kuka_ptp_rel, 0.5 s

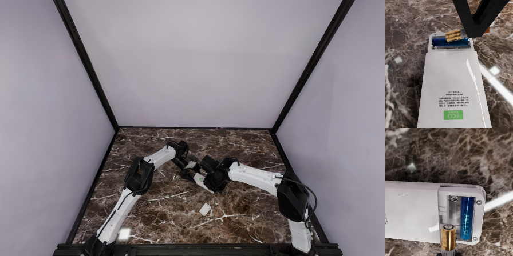R joints 55 121 94 -54 1 83, 279 -61 46, 10 12 -99, -54 -83 -15, 9. L joints -33 154 128 -64 59 92, 352 11 16, -46 -73 -51, -84 54 -1, 54. Camera -88 60 874, 69 -2 -72, -1 -100 3

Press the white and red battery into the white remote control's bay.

R: PTP_REL {A1 -0.86, A2 1.00, A3 1.07, A4 -0.53, A5 -0.09, A6 -0.98}
R: GRIP(0.0)
L: GRIP(43.9)
